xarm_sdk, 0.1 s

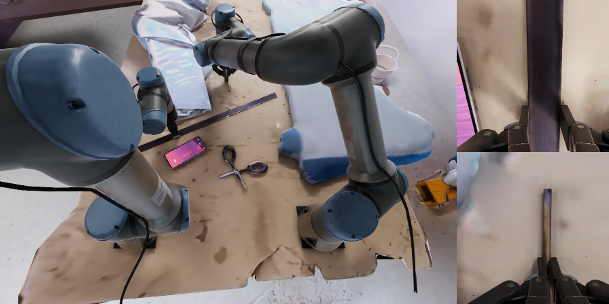R 690 12 15, 0 0 -100, 18 -98 0, 6. L 374 225 13, 0 0 -100, 90 44 0, 31. Camera -102 -8 762, 46 1 -89, 0 -100 -1
right.set_servo_cartesian([689.9, 11.7, 14.7, -179.8, 0.2, 10.3])
right.set_gripper_position(54)
left.set_servo_cartesian([373.9, 225.4, 13.3, -179.9, 0.1, 116.0])
left.set_gripper_position(297)

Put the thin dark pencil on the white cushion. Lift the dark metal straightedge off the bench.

right.set_servo_cartesian([689.7, 11.5, 25.9, -179.8, 0.2, 10.3])
right.set_gripper_position(3)
left.set_servo_cartesian([374.0, 225.4, 22.1, -180.0, 0.1, 116.1])
left.set_gripper_position(0)
